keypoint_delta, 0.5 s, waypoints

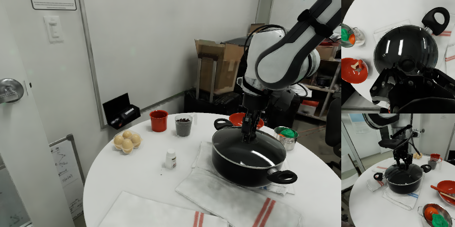R 273 386 588, 3 100 -4, -60 -2 -80, 63. Camera 525, 0 45 89, 100 -1 0

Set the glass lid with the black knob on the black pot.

R500499500504499503499499495
